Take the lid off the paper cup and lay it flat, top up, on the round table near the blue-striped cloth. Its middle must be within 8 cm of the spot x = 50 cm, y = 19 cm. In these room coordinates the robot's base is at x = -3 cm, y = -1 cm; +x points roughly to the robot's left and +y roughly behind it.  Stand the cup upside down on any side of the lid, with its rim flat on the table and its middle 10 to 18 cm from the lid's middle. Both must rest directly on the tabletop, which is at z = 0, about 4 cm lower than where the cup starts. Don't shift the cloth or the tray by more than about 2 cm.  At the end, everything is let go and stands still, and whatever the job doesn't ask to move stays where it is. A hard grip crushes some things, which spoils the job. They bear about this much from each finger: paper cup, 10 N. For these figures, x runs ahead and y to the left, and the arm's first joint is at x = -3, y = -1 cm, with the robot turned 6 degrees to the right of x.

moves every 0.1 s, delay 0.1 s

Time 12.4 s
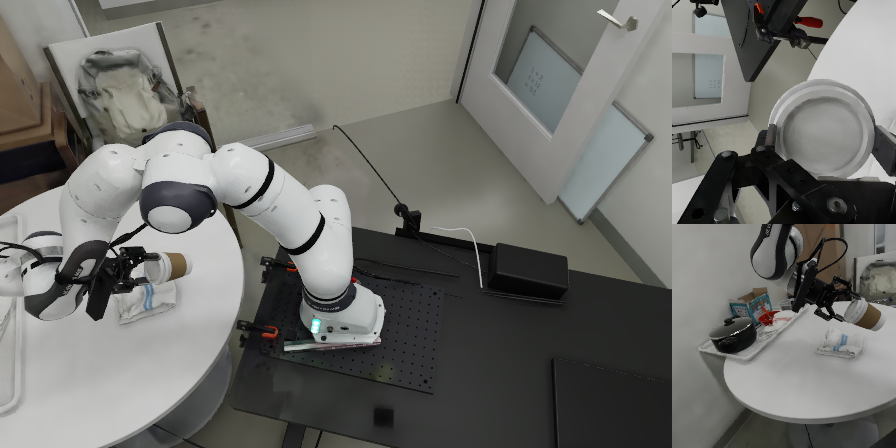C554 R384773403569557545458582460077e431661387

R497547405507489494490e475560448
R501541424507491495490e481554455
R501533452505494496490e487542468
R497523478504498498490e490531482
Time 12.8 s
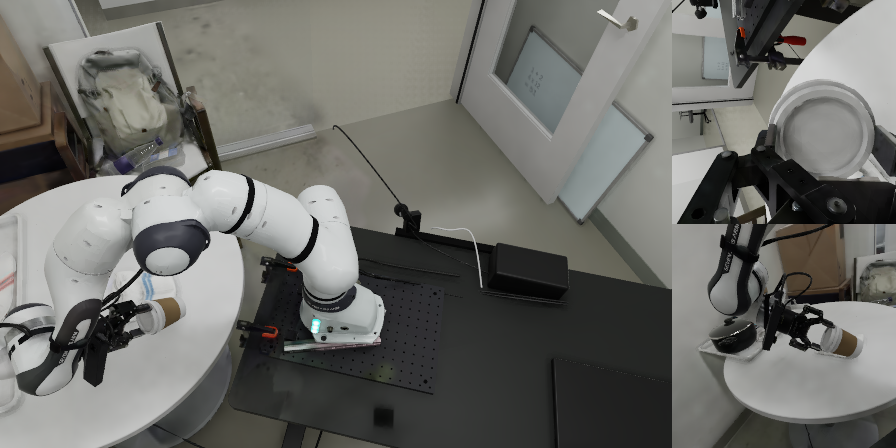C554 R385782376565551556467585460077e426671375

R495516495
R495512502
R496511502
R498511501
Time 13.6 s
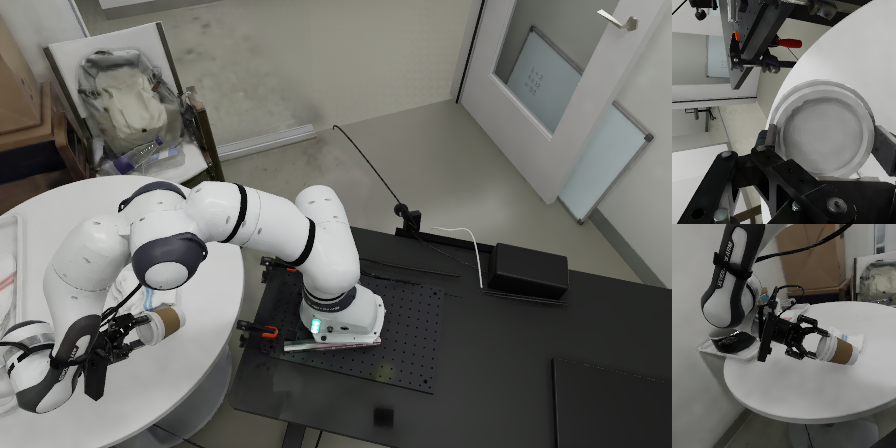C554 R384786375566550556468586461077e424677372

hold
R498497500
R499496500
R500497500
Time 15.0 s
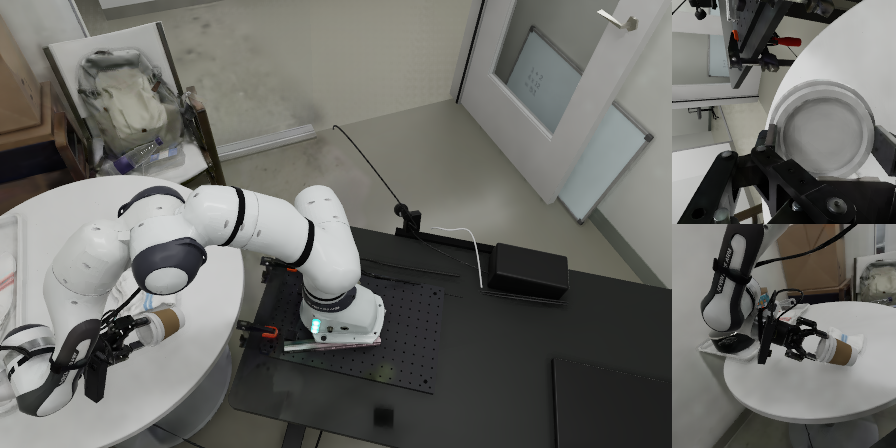C554 R383787374566550557467587462077e423680371

R481536476499500500490
R481534477497500501490
R482530479496501502490
R483523481495501502490
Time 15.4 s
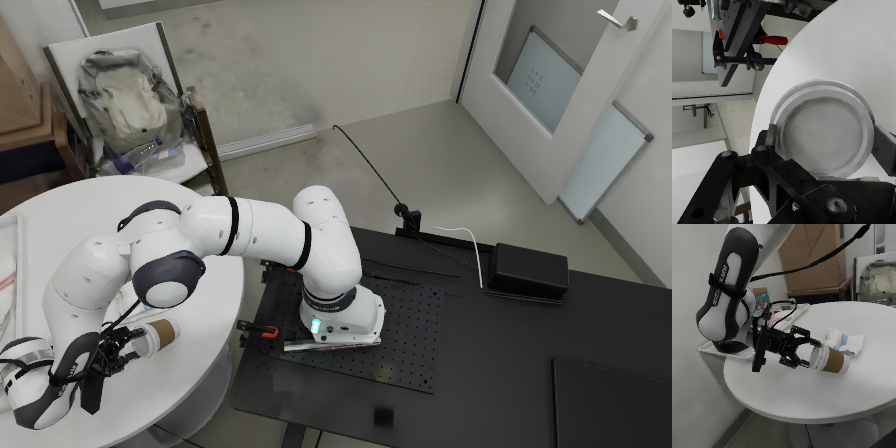C554 R379794368564551557466586461077e421687368

R483519482494501503490
R483517482493501504490
R483518481493501504490
R484519481492501504490
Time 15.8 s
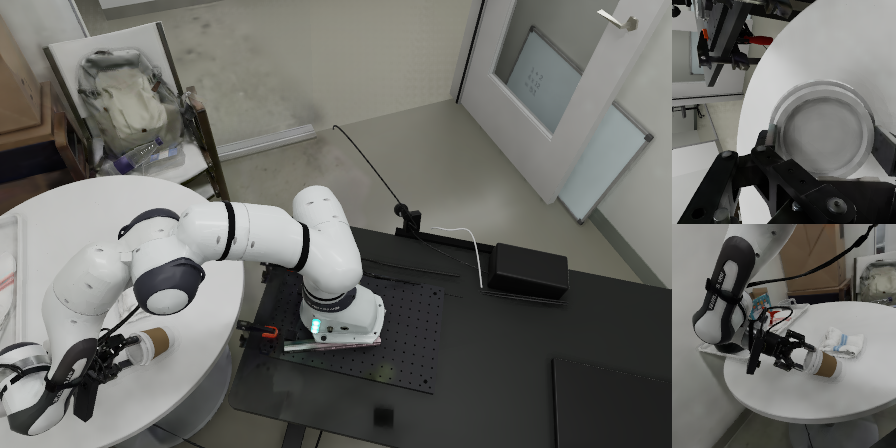C554 R375796365563556554463583458077e421690367

R484522480492500505490
R483523478489500507490
R482523477486500509490
R482522477482501513490
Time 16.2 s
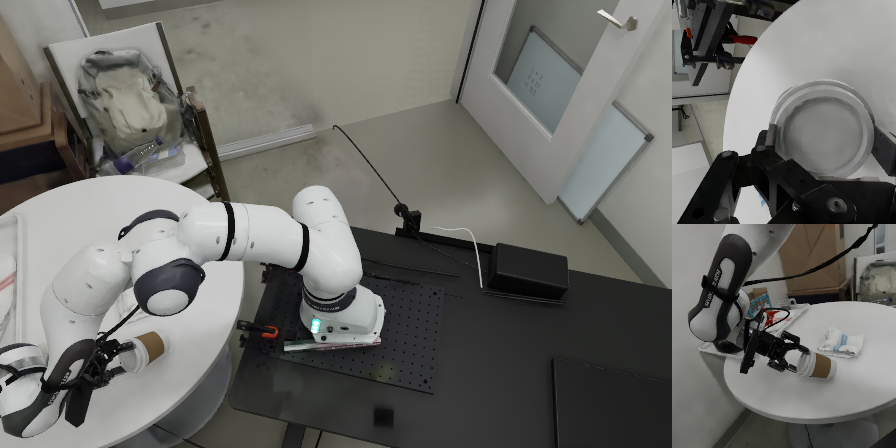C554 R371799360558563551458577452076e421689368

R485516480479501514490
R490508484478501515490
R493502486477501516490
R497501487476501516490
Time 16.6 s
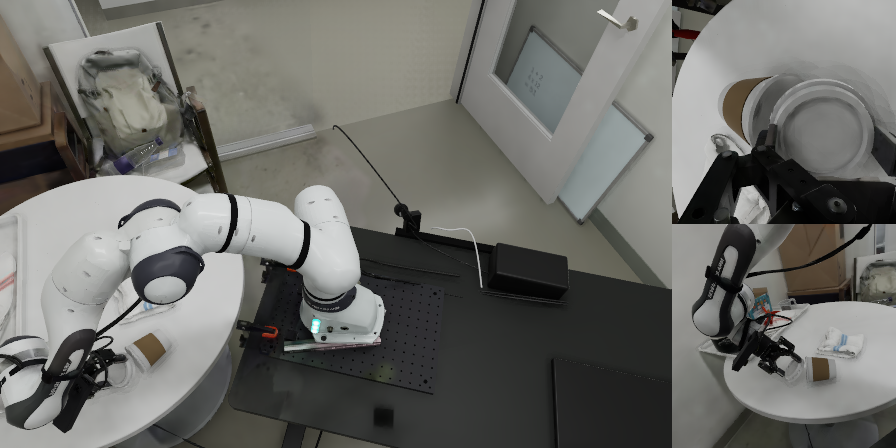C554 R363804353546581537447558438076e422682372

R500502488477500516490
R503505488477500516490
R504507488477500516490
R504509487477500516490
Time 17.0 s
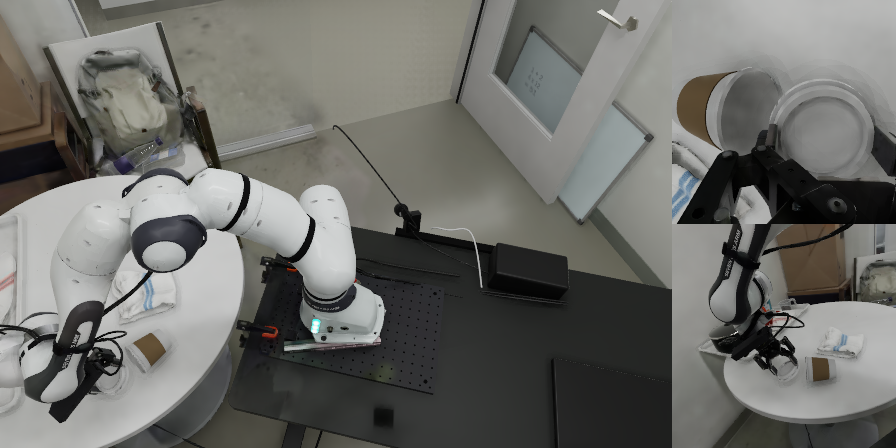C554 R359806350530594517438533428076e424671380

R503509488478500516490
R505505491483500511490
R506504493488499508490
R505504492491499505490
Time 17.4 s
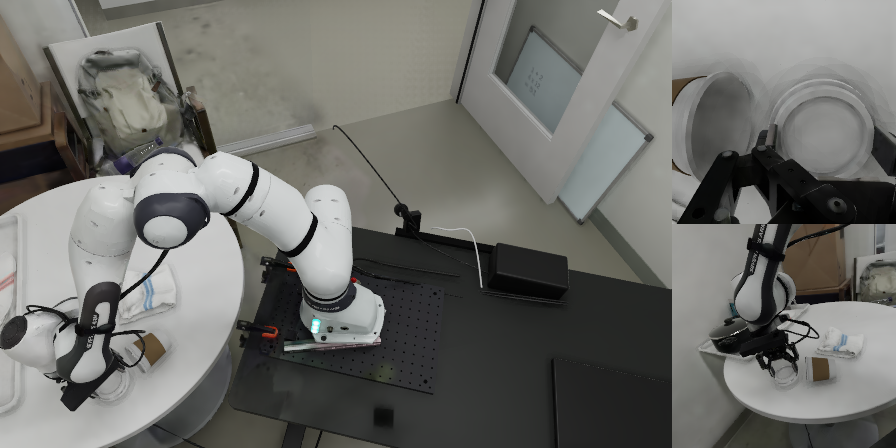C554 R359810348517599501435512425076e426666387

R503504491492499504490
R502504491493500503490
R501505492495500502490
R501506494496500502490
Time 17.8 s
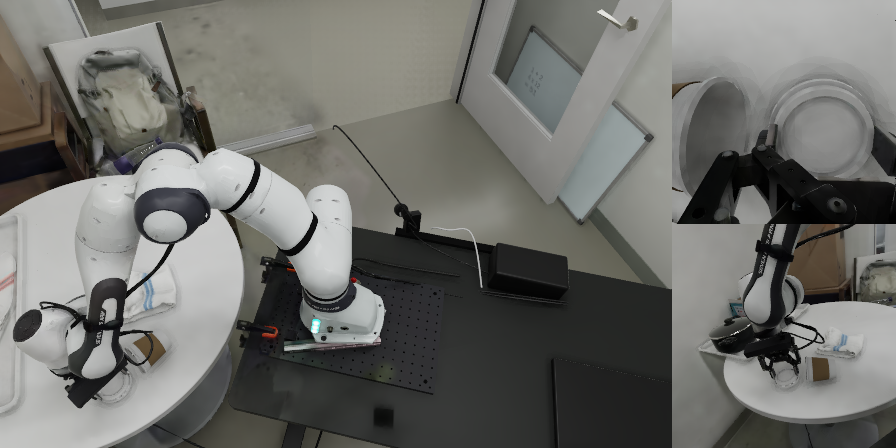C554 R359812347514599497435506424076e426666388

R501508493496500501490
R500507494497500501490
R499506495497500501490
R498506495497500501490
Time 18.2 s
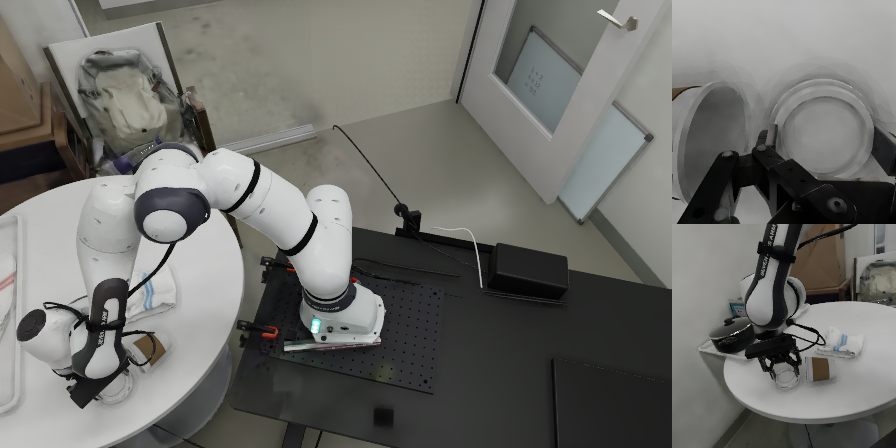C554 R360812347513599496435506424076e426666389

R498505495
R499505495
R499505495
R499505496
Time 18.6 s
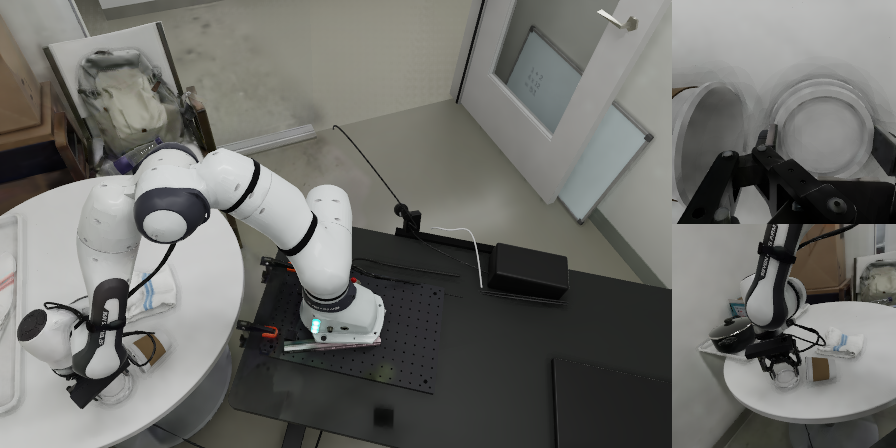C554 R359813347512599496435505424076e426666389

R500504496
R500502497
R499500498
R499499499
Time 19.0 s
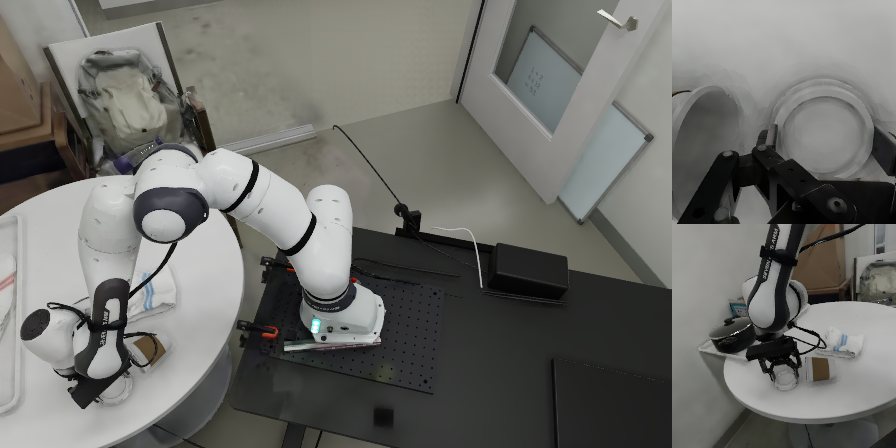C554 R360814346512599494435503424076e426667389

R499498499
R499499500
hold
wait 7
R500500501501500499514
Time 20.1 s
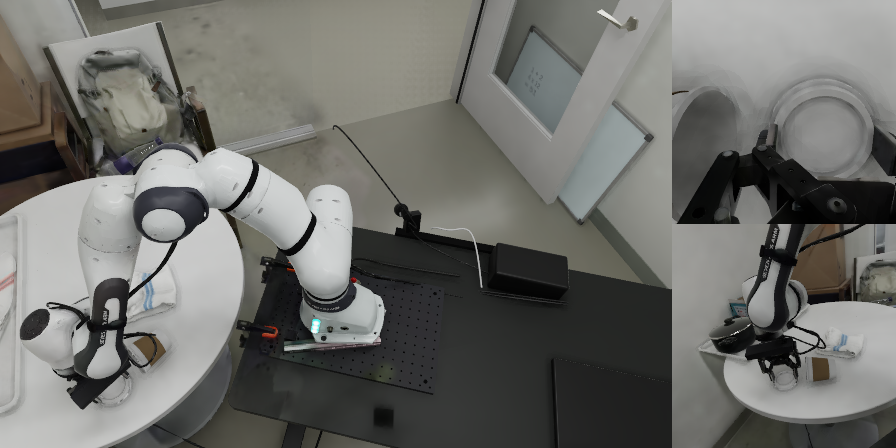C554 R359814345512599493435503424076e426667390

R500500501501500499513
R500500501501500499513
R501500501501500499507
hold
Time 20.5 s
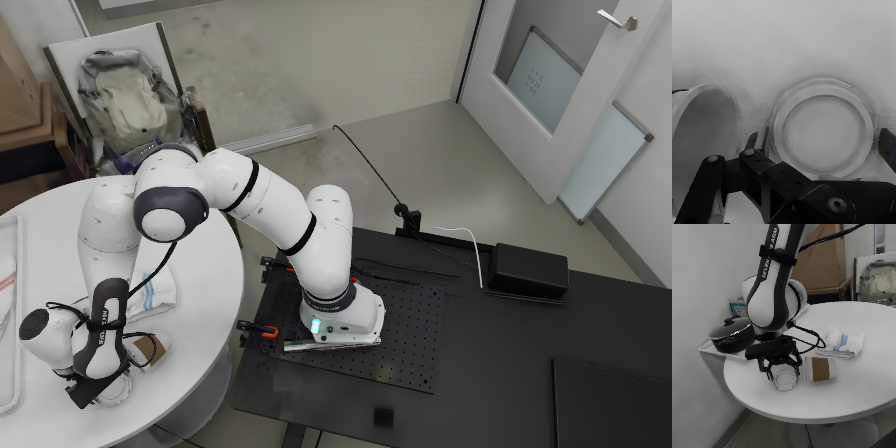C554 R359813346512599494435503424089e426667390

hold
hold
hold
hold
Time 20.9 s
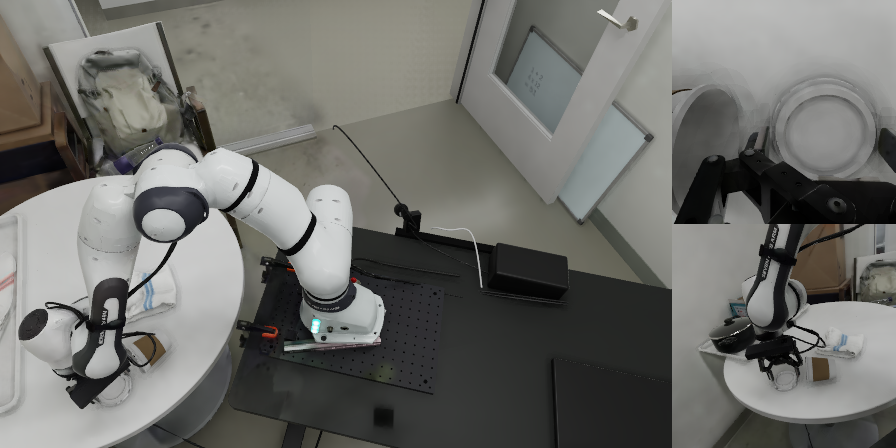C554 R359813346513599494435504424089e426667390

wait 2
R500489499499501501500
R500477500499502501500
R501469501495509500500
R504462502491516500500
R508460504489522499500
R512461508488524499500
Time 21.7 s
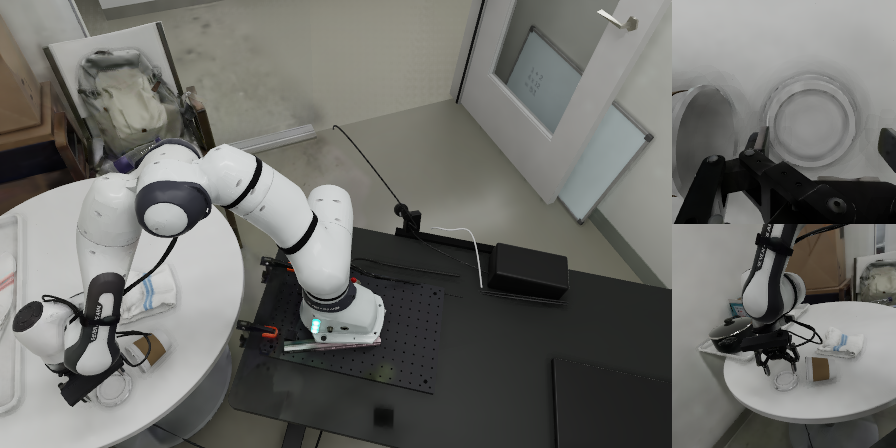C554 R357806345512598487427500431089e428663393

R513463508487525500500
R513465507487526500500
R514466507487526500500
R514467508488526500500
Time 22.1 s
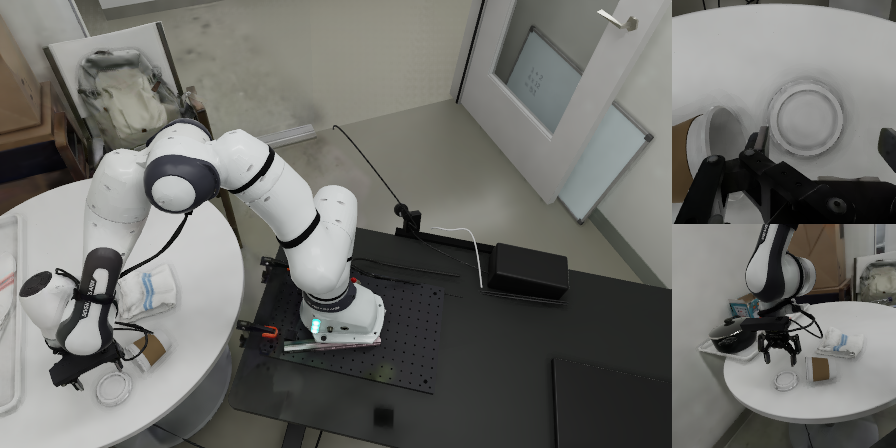C554 R358797346508595471413493451089e433657400

R515471511489526501500
R516474514489526501500
R519480518489526500500
R521484521489526500500
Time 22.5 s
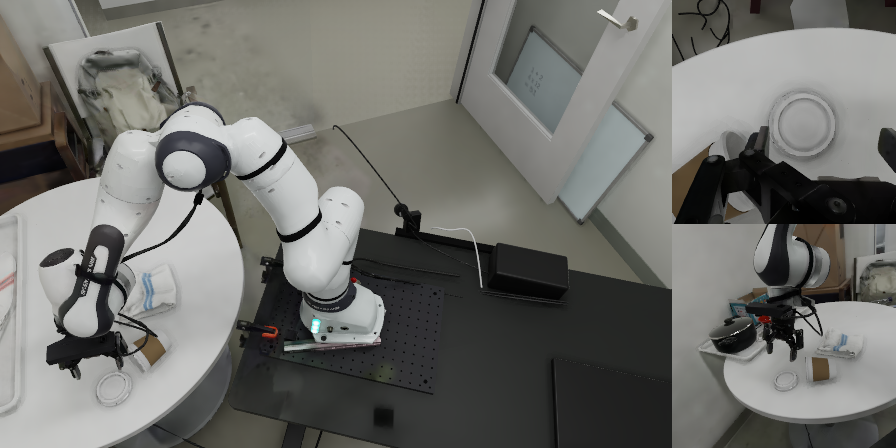C554 R360790347500590457404488476089e438653408

R523490526490526500500
R525495530490525501500
R527499532490525501500
R527502532490525501500
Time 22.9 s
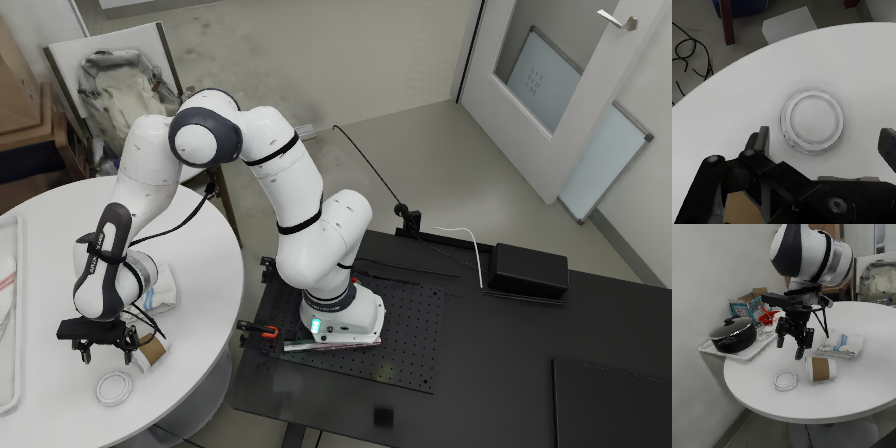C554 R365788353488585448401488503089e444652419

R525504530489525501500
R524505529489525501500
R522504527488525501500
R521503526487525501500
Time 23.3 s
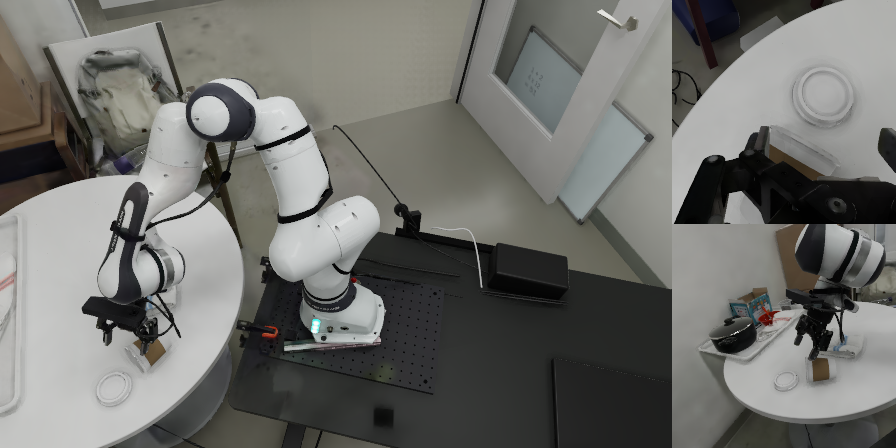C554 R372790362476579444405490528089e450657436

R519502524487524501500
R516500521488521501500
R513499517490519502500
R508496510493513502500
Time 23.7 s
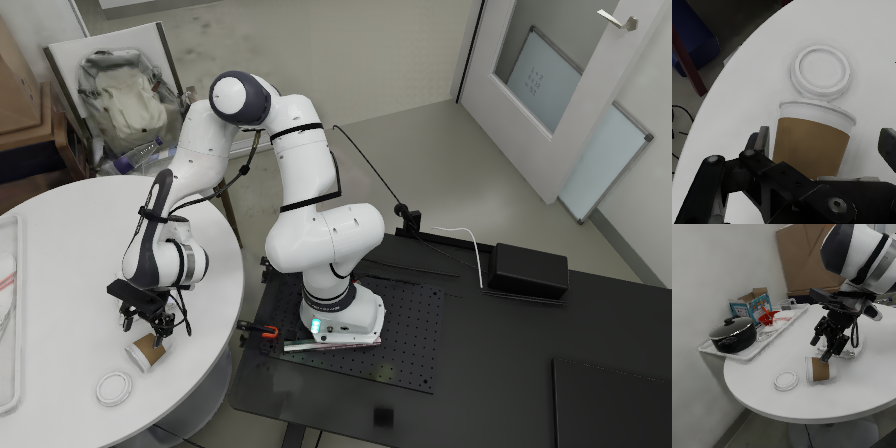C554 R378793369464573442413496549089e457669452

R506495508495511502500
R505494508496509502500
R506494509497509502500
R507494511497509502500
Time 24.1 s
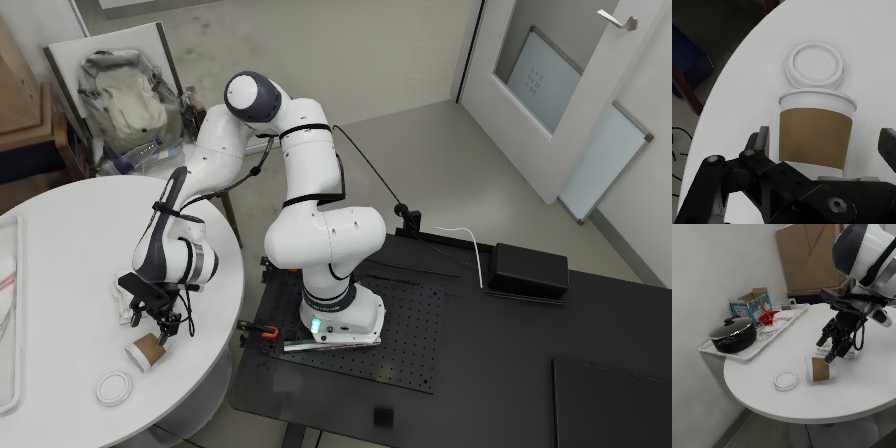C554 R380793370459570441418499557089e462678461

R507494512497509503500
R506494512497509503500
R505493510498508503500
R503493508499505503500
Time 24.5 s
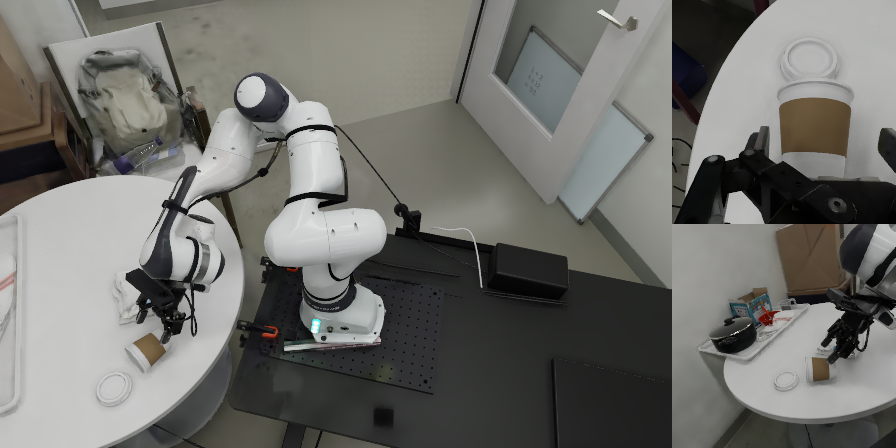C554 R381794373455568442422502563089e465684464

R502493506500503503500
R501493505501502502500
R501493506501502502500
R501494506502502502500
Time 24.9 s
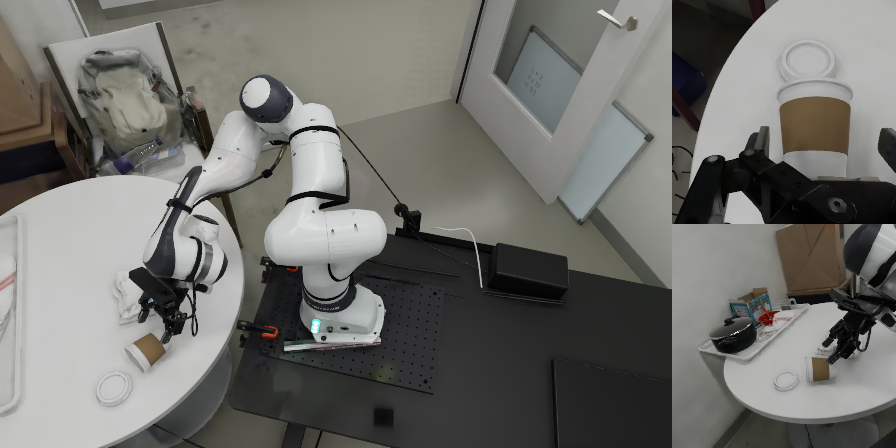C554 R381794373454567442423502564089e468686466

R502494505
R502495503
R502497502
hold
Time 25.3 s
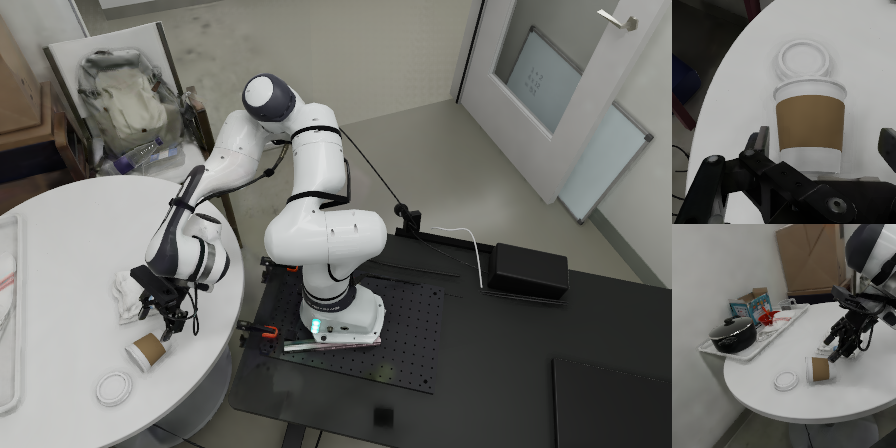C554 R382792374452567444424499565089e469686467

hold
hold
hold
hold
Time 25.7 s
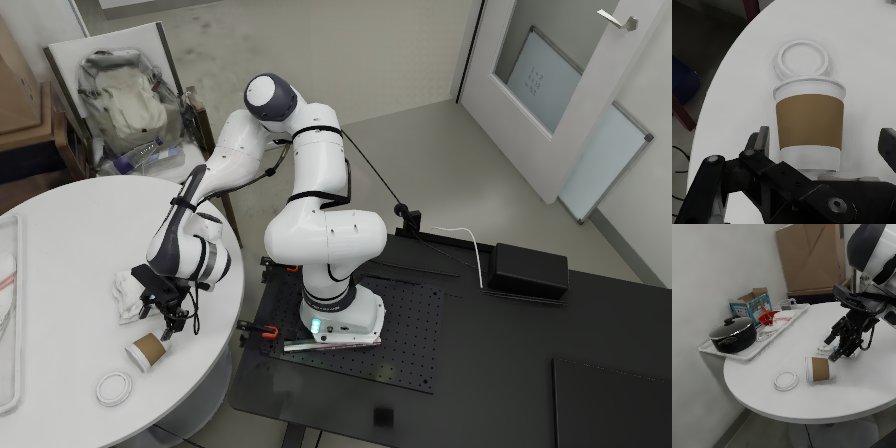C554 R382792374451567444424500565089e469686467

R497509496
R496516494
R496518493
R495523493
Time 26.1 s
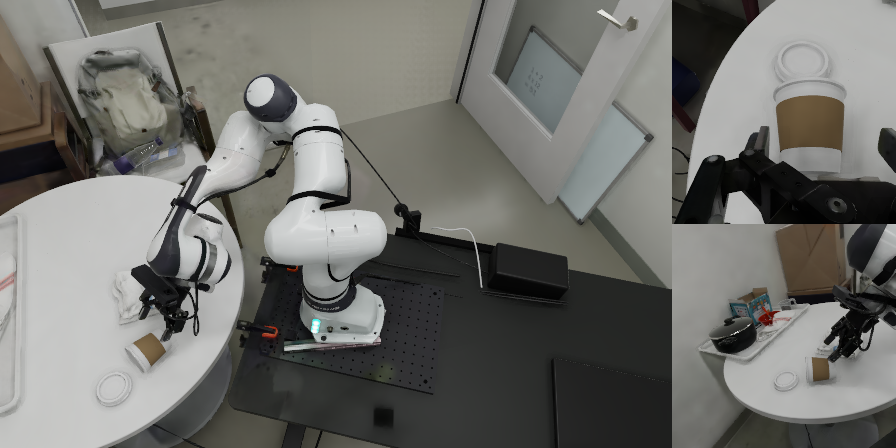C554 R382793373451566444424500565089e469689467

R493523493
R493523495501501500500
R493521495
R495519496e487516497
